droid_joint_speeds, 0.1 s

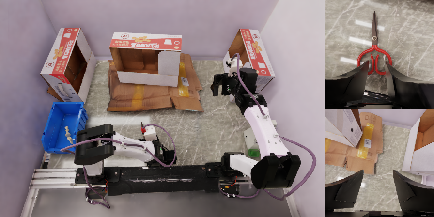R joints 0 64 56 -23 -11 -5, 343 -279 238, 85 19 -48, 21 -98 0, 83. L joints -85 99 52 -53 -51 -103, 125 67 36, 76 17 -63, 22 -98 1, 46. Camera -191 45 943, 50 -6 -86, -5 -100 4

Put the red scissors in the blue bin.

[0.00, 0.00, 0.00, 0.00, 0.00, 0.00, 0.00, 0.02, 0.03, -0.05, 0.10, 0.00, 0.04, 0.45]
